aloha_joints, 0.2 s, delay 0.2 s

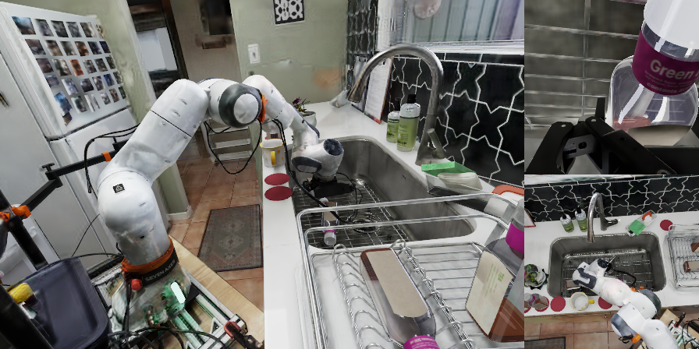R joints -14 48 8 -96 55 149 -109, 719 -26 62, 33 45 -83, -79 62 2, 75. Camera -119 -617 675, 60 67 -44, 70 -71 -13
[-0.242, 0.842, 0.134, -1.667, 0.954, 2.597, -1.894, 0.86]

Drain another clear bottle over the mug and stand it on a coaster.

[-0.226, 0.851, 0.125, -1.662, 0.952, 2.620, -1.882, 0.24]
